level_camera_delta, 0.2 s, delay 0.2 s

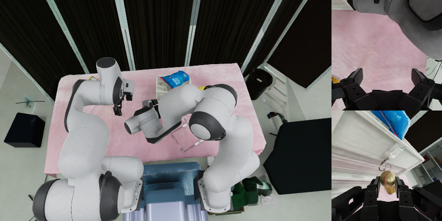R 52 1020 602, 71 32 63, 62 -70 -35, 26. L -223 900 511, -1 100 -2, -1 -2 -100, 85. Camera 1210, 1 88 48, 100 -1 0

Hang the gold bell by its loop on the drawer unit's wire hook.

R501511502500500500474
